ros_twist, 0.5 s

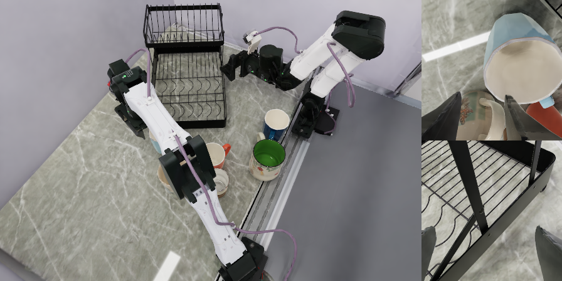R 334 -322 127, 95 -29 -13, -30 -95 -9, 87. L 426 88 154, 24 -9 -97, -34 -94 0, 40. Camera 32 390 862, 25 -44 -86, -88 -47 -1

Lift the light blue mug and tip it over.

right_twist: {linear: {x: -0.083, y: 0.048, z: 0.040}, angular: {x: 0.37, y: 0.00, z: 0.05}}
right_gripper: {position: 0.087}
left_twist: {linear: {x: -0.014, y: 0.001, z: -0.118}, angular: {x: 0.05, y: 0.08, z: -0.02}}
left_gripper: {position: 0.040}
